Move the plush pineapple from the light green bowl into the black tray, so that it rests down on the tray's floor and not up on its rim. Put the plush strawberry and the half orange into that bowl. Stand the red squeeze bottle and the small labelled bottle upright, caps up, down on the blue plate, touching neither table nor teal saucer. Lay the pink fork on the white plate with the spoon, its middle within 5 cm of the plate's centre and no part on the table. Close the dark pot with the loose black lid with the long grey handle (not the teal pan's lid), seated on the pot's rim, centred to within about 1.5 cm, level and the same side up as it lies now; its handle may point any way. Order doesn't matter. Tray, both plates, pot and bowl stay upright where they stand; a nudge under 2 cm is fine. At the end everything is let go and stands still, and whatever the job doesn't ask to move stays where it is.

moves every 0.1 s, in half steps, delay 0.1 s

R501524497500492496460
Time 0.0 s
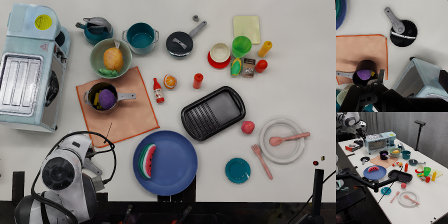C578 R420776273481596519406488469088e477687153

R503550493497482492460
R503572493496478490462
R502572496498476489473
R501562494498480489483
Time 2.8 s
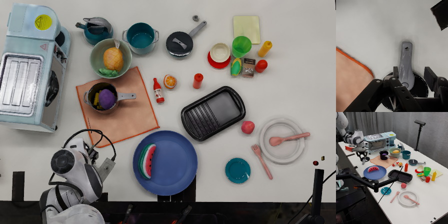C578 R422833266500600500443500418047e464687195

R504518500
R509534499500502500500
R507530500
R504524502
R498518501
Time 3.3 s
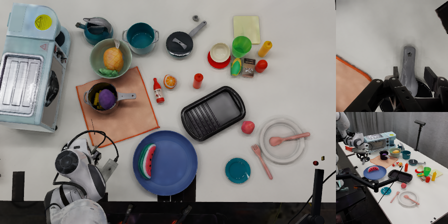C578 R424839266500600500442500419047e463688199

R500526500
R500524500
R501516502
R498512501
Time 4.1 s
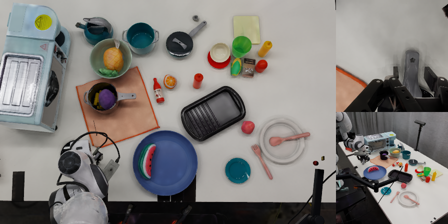C578 R424846266500600500441500419047e461691205

R500502500500500500460
R498502501500500500460
R498502501500500500465
R498502501500500500476
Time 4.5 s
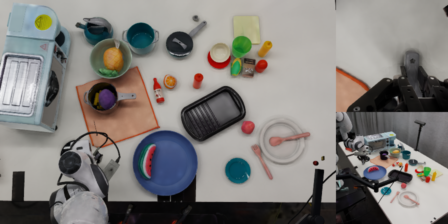C578 R424846266500600500441500419024e461691205

R500502500500500500476
R500502500500500500476
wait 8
R500476500
R500452500
R504414507
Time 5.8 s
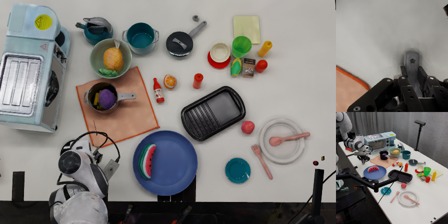C578 R424844267500600500441500419024e462690203

R510394512
R521420534
R527452549
R529476557
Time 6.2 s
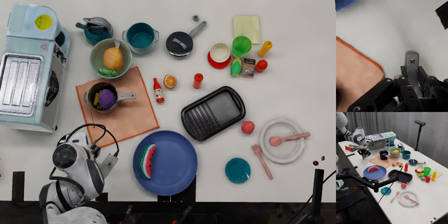C578 R426827272500600501441501419024e466686191

R529480560
R529478560
R533486562
R519494538
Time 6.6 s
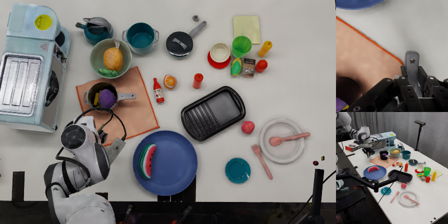C578 R433823284500600500441500419024e467687196

R516490537
R519486545
R534482568
R522492543
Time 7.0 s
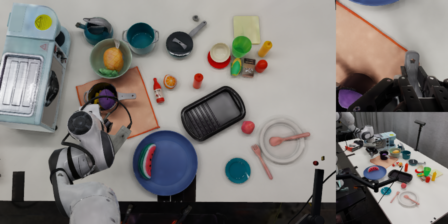C578 R437821294500600501441501419024e467689201

R515492535
R518486543
R533480567
R522490543
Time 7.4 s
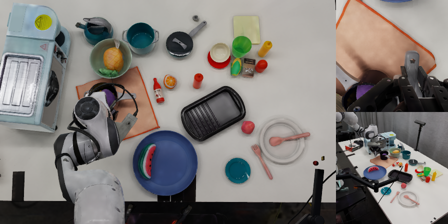C578 R442820304500600501441501419024e467691206

R514492536
R517486541
R528482558
R522490543
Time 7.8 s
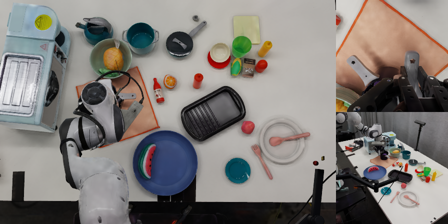C578 R447818314500600501441501419024e468693212

R507508522
R502518511
R506520513
R506514513
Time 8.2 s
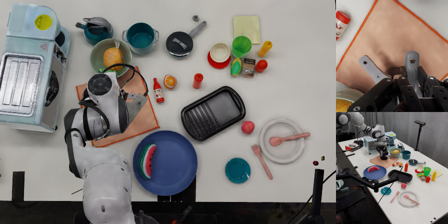C578 R449821318501600500441500419024e468696217

R504508510
R502506506
R503508508
R504508510
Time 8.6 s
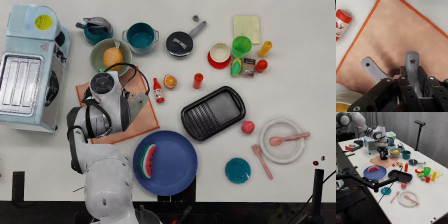C578 R450824320500600500441500419024e468698219

R504508510
R502502506
hold
hold
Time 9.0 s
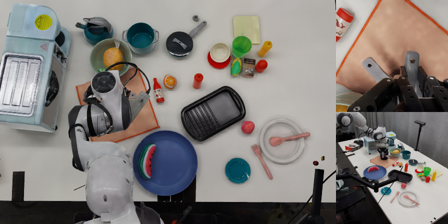C578 R451825322500600500441500419024e468699221

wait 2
R499500498500500500522
R499500498500500500522
R499500498500500500522
R500498500500500500515
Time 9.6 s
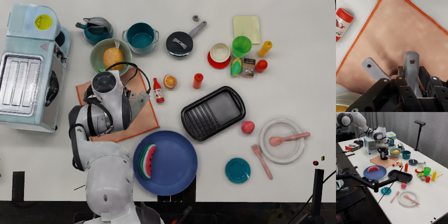C578 R451825321500600500441500419035e468699221

R500496500501500502505
hold
hold
hold
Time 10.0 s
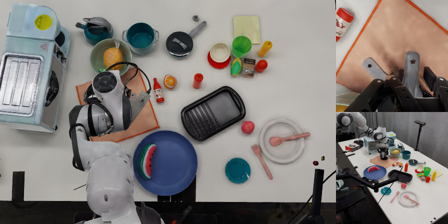C578 R451825322500600500441500419046e468699221

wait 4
R499478506500502500500
R498454511500504500500
R492456536502516499540
R487476558503528501540
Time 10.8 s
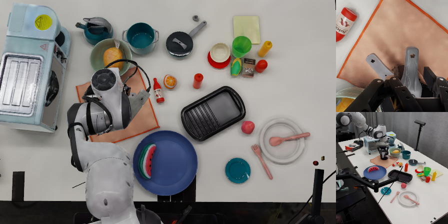C578 R450819324499600501438501421047e468698220

R487502558503522501540
R488502560503522501530
R488490562504528500520
R487490554503522501511
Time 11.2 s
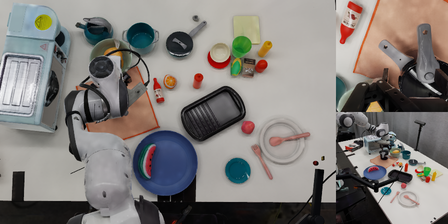C578 R448817335499600505425502434082e467702225

R487498554503522501500
R489496561504528502500
R489494557503522501500
R486496556501522502500
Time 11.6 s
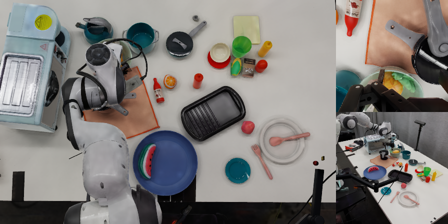C578 R445815347498600508414503448088e465708231

R488494562504528502500
R488494555503522501500
R487498551501520502500
R489496550502522503500
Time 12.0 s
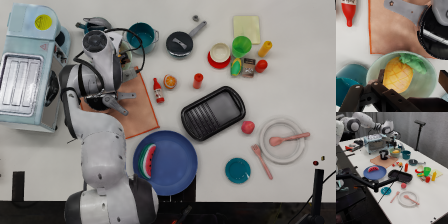C578 R443814358498599510407502464088e463715238

R493494552504520502500
R493500533500514500500
R492508524500510500500
R494512520500508500500
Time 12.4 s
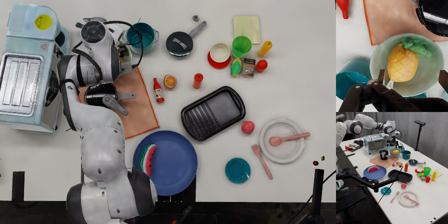C578 R441813366498599512403501476088e461722242

R497516521503508501500
R496512517500506500500
R497508514500506500500
R497508514
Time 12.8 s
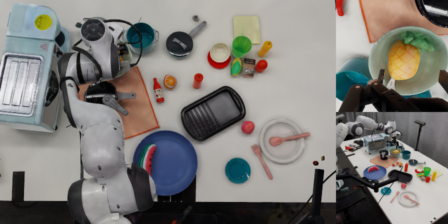C578 R440816370498599513402500480088e461727245

R497510514500506500500
R496512512500506500500
R496506509
R498502504
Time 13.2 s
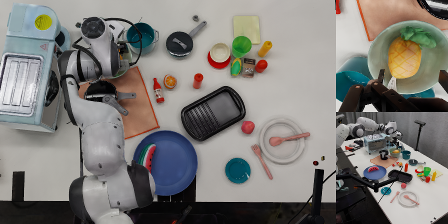C578 R440818372498599513401500484088e460730247

hold
hold
hold
hold
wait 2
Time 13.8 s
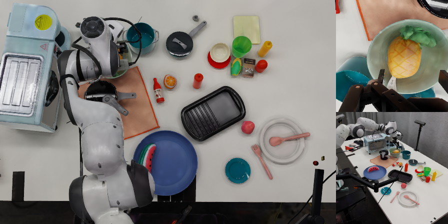C578 R440818372498599513401500484088e460731247

hold
R501520502
R500538504
R501560509
R500560512
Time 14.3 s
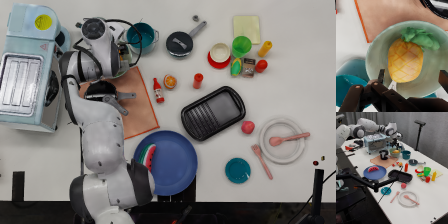C578 R440823373498599513401500484088e460733248

R501550509
R500522507
R499516506
R499518506
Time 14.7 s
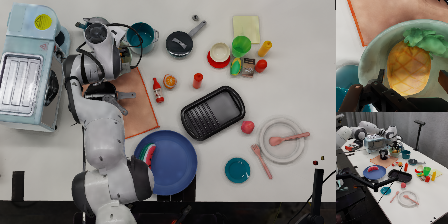C578 R440832374498599513401500484088e460739250

R499530503
R500524504
R499514503
R499510503
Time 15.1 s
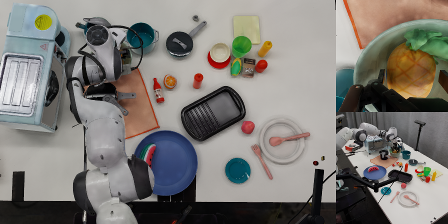C578 R440837375498599513401501484088e459742251

R498514504
R499516506
R500514504
R499508503501500502460
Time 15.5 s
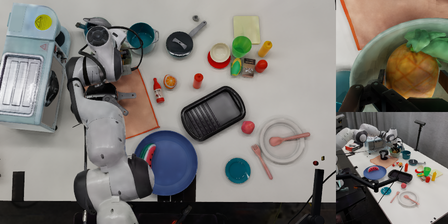C578 R440839375498599513401501484087e459744252

R498502501501500502460
R498498501501500502460
R500500500500500500460
R501502497500500500460
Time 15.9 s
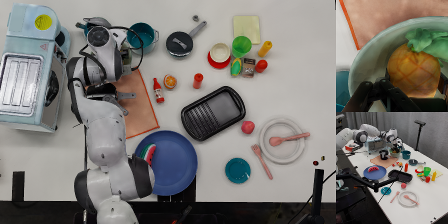C578 R440840375498599514401500484070e459745252

R501500497500500500460
R502500499500500500460
hold
hold
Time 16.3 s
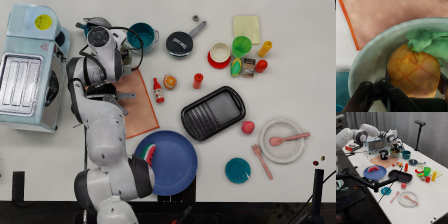C578 R440840375498599514401500484070e459744252

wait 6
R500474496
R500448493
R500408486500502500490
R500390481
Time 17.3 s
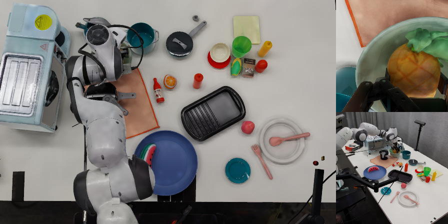C578 R440833375498599514401500485070e460740250

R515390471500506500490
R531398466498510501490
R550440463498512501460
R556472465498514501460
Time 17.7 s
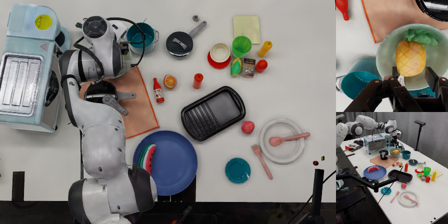C578 R445811369499599513401500490047e462725244

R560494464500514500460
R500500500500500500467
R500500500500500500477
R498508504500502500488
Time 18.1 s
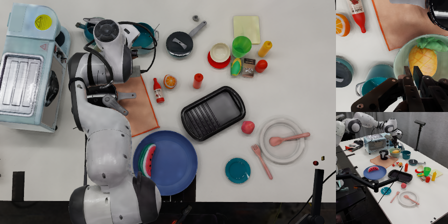C578 R452808365499599513400500495007e464717239

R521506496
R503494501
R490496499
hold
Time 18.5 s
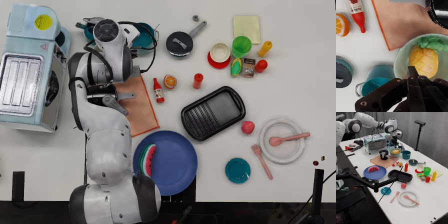C578 R453809365500599513400500496000e464718240

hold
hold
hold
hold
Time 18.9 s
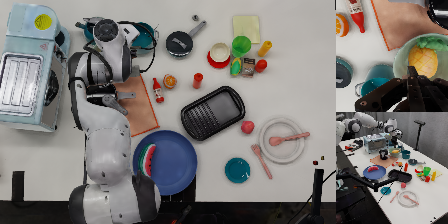C578 R453809365500599513400500496000e464718240

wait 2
R485504507501498497540
R471508514501494497540
R456512521501490494540
R459512521501490494540
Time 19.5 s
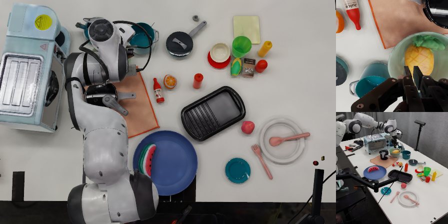C578 R449810367501599514400502493017e462720241

R465508520501490494540
R479504511501494497540
R489510509501498497540
R493516507501498497538
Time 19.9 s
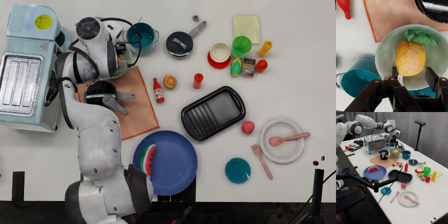C578 R442812370503599515401505487055e459725244

R489520509501498497528
R490516506502498499518
R496508505502500499508
R496508505
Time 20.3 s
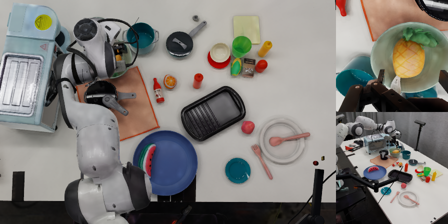C578 R440816371504599515401506485088e458728245

R493512504499498498500
R493514507
R498506504
hold
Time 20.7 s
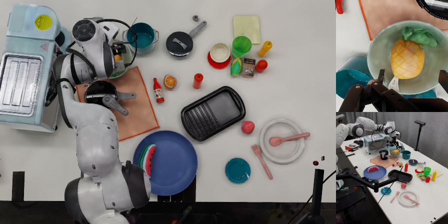C578 R439818372504599515401506484087e458730246

R502496499
hold
hold
hold
hold
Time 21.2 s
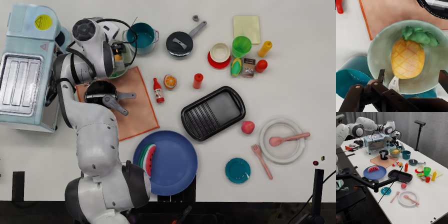C578 R439818372504599515401507484087e458730246

hold
hold
R499518503500498504500
R500538507498496508500
R500562512499494510500
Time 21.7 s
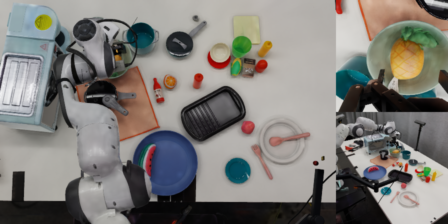C578 R439819372502599515401505484087e458731246

R500564514500496507500
R496554512502496506500
R495524508
R499520506
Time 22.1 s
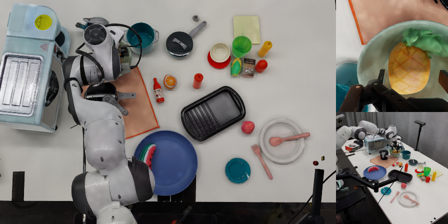C578 R439831374498599514402500481087e460737250

R498522504
R496530505
R498526508
R499516506
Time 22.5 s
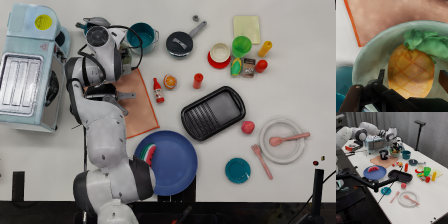C578 R439836374497599514402500481087e460740251

R499514506
R499516506
R499518506
R499516506
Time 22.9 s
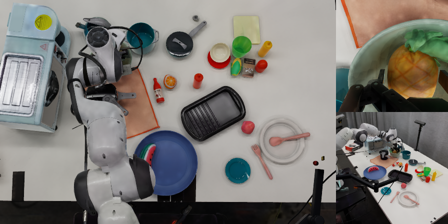C578 R439839375497599514402500481087e460743251

R498510504
R499504503500500500460
R498500501500500500460
R498500501500500500460
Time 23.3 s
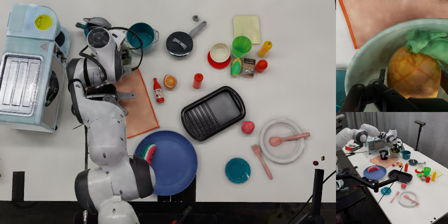C578 R439840375497599514402500481080e460744252

R500502500500500500460
R500504500500500500460
R500504500500500500460
R500504500500500500460
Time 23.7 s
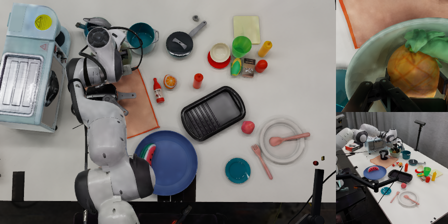C578 R439840375497599514402500481070e460744252

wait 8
R500488500
R501474497
R502446492
R501424487498502501490
R505402482
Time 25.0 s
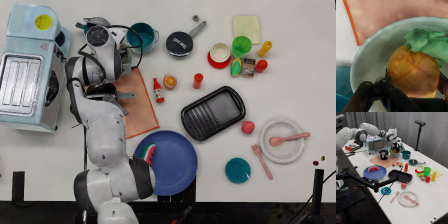C578 R439834375497599514402500481070e460740250

R507396481500504500490
R528398470500508500490
R547406458497512499490
R562446456497516499490
